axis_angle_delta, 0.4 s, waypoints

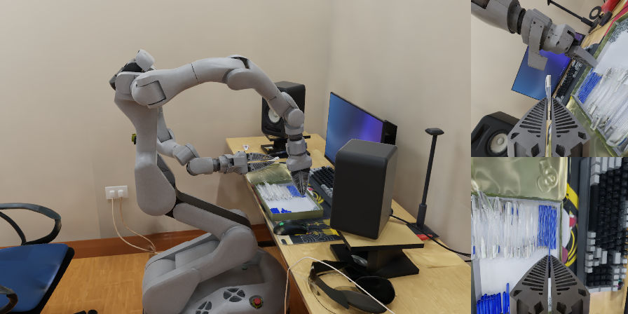R 613 -98 40, 16 -1 -99, 99 6 16, 1. L 511 45 133, 99 15 -3, 4 -44 -90, 8. Camera 90 -1757 823, 14 93 -34, 99 -14 0

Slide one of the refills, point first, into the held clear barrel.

right position: -5.3 -2.7 14.8; rotation: -0.83 -0.45 0.32 25.8; gripper: 0.0
left position: 0.0 0.0 0.0; gripper: 0.0
